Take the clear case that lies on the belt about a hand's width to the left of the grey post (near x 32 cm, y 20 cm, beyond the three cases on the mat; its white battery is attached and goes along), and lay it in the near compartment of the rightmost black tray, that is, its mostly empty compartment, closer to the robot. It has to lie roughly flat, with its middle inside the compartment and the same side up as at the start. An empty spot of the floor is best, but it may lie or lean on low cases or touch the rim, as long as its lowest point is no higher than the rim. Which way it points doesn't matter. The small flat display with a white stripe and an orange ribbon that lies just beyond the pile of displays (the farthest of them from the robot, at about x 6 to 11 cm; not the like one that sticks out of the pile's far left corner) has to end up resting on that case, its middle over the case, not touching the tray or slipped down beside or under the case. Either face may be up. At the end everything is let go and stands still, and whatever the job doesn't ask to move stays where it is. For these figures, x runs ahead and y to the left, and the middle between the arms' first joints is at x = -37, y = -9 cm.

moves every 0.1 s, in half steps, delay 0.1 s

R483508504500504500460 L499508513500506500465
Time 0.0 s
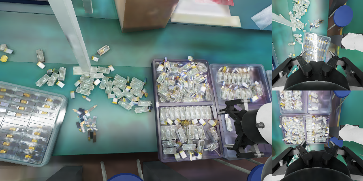C574 R583613251502600496505495400085e585525136 L429608250501600502503502400085e434525130

R470514507500508500460 L497518527500512500465
R432530514500516500460 L493538557500526500467
R399548522500522500462 L490560581497538501482
R363568527499528502478 L487584612494552501500
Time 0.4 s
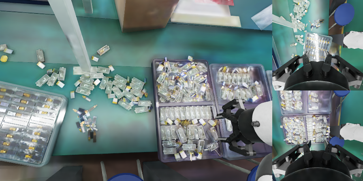C574 R579614252503600497501497400046e585524137 L428609253501600505497505400052e434524133

R343582532498532503488 L482600635492560502500
R335590534497536505500 L479610650491564504500
R334590535495538504500 L477614658490566505500
R335588538495538504500 L476614659491568506500
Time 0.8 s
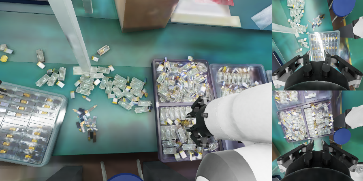C574 R561622256503600500488500401029e583521145 L427619267503600506473506404050e431519150

R332584541494538506500 L476612659493568507500
R329582544496538507500 L477610660494568506500
R327584543495538508500 L479608657495568504500
R327584543494538506500 L482608656494566501500
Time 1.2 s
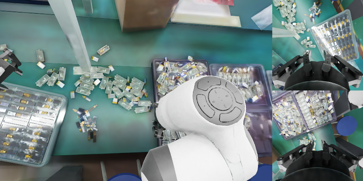C574 R535634261503600501468502405029e577518164 L423635290501600503438502422050e431519183

R330586545495538504500 L485610656496566500500
R334586547496538502500 L486616654496566500500
R333590549496536502500 L484622650497564501500
R338598552496536502500 L486622635497556498500
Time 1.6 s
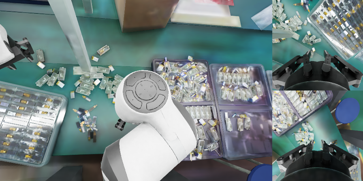C574 R511644266501600502450502413029e572520186 L421649310499600501415499447050e432528207

R342606557496536502500 L492622622498550496500
R362612562496532502500 L494608600499532494500
R381618569496528502500 L496594585500518496500
R410610569497518501500 L499572566500508496500
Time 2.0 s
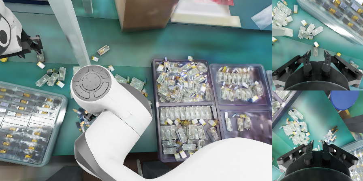C574 R489657272500600501436501423029e565529208 L419665325498600499405498468050e431541224

R431600565498512499500 L501554550500504496500
R453578553499506497500 L502534534
R465560542 L502520523
R477536528 L503512514
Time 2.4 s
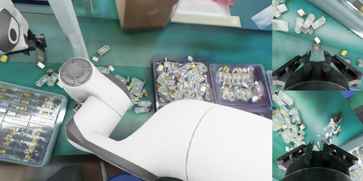C574 R480670280499600499432499427029e558540221 L419672332498600499405498470050e430549230

R487520518 L504510509
R494512510 L503510507
R496508507 L502510504
R499508506 L502508501
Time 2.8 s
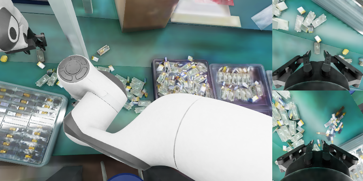C574 R478673282499600499432498427029e556544224 L419673333499600500404499471050e430550231

R498510503 L503504499
R499510502
R499508502 L503498499
R502504501 L501496498
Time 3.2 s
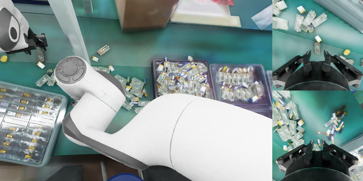C574 R477674283500600500431500427029e555544224 L419674333500600500404500471050e429551232

hold
hold
R501496498
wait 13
R500502500 L498500499
R496508500500502500500 L500502500
R493510500 L499504502
R490516501500504500500 L499510502
R486520503 L500514504
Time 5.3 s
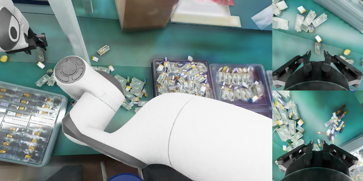C574 R477674283500600500431500428029e555545224 L419674333500600500404500471050e429551232

R483526504499504502500 L499520506
R485526505 L499520506
R486532508e475520506 L499526506
R486534510e473522505 L499530506
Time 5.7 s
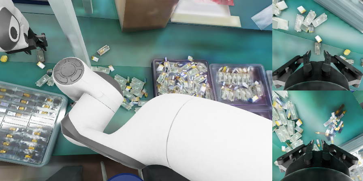C574 R476675282501600500430500428029e554545224 L419674333500600499404500471050e429551232

R485532509 L499532506
R481532507 L499532509
R481532507499504506500 L498532511
R480532509499504506500 L499532513
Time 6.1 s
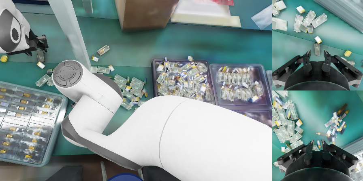C574 R477677282502600501431502428029e552546224 L419676332500600498404500471050e429552233

R482532510499506506500 L499532513
R482534510499504506500 L498532515
R482532510499504506500 L499532516
R482532510497504505500 L499532516
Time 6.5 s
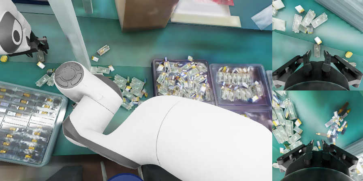C574 R477679282502600501431502428029e552547224 L419678332500600498404500471050e429553233

R482532510497504505500 L498532518
R482532510499504506500e473524505 L498532518
R482534510500504504500e472524504 L498532518
R481534507500504504500 L498532518
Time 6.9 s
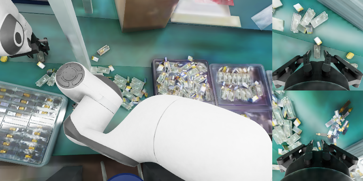C574 R477681282502600501430502428029e551548225 L419680332500600498404499471050e429554234

R481532504497502505500 L500532519
R500500500500500500500 L500500500500500500500
R500500500 L500500500
hold
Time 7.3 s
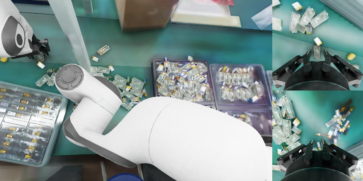C574 R477682282503600501431503428029e550548224 L419682331500600498404499471050e429554234

hold
R500500500500500500471 L500498500500500500460
R500500500500500500471 L500498500500500500460
R500500500500500500474 L500498500500500500460
R502502501500500500489 L500498500500500500467
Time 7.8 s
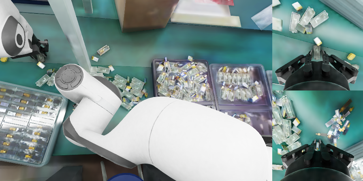C574 R477681282503600502431503428006e550548224 L419682331500600498404499471028e429554234

R503504499 L500498500500500500478
R503504499 L500500500500500500478
R502504501 L500500500500500500478
R502504501
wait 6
R499502502
R500500500
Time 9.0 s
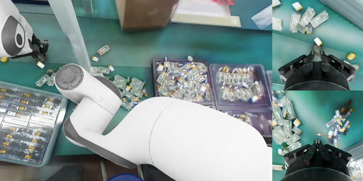C574 R477681282503600501431503428001e550548224 L419681332500600498404500471022e429554234

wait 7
R500494500500500500527
R500488500500500500527
R500486500500500500526
R499488497500500500513
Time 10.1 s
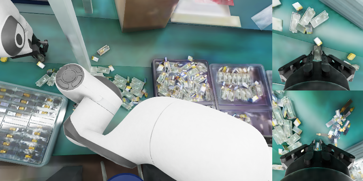C574 R477681283503600502431503428016e550548224 L419682332500600498404500471022e429554234

R499488497
R499488497
R499488497
R499488497
R499488497
R499488497
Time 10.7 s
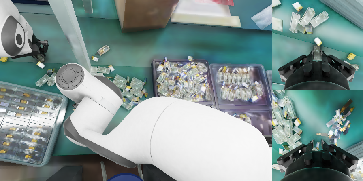C574 R477681283503600502431503428029e550548224 L419682332500600498404500471022e429554234

R500492496
R501496494
R503500495
R503502495
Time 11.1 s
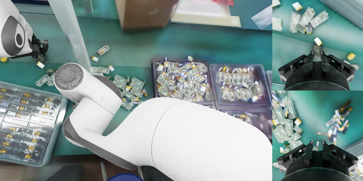C574 R477679283502600502431503428029e550547223 L419682331500600498404499471022e429554234

hold
hold
hold
hold
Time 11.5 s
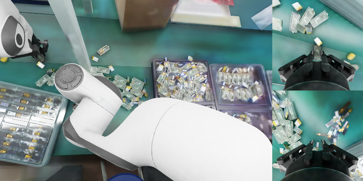C574 R477680282503600502431503428029e550547223 L419682331500600498404499471022e429554234

hold
R494500506496504502500
R489500510495508504500
R485504512494510506500
R483508513496510507500
R484512511497506505500
R483514508498504503500
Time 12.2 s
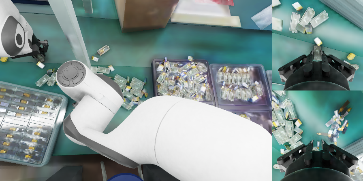C574 R478679283502600501429502430029e551547224 L419682331500600498404499471022e429554234

R481514507
R481514507
R481514507
R481514507
R484514507
R487512506
R491508504
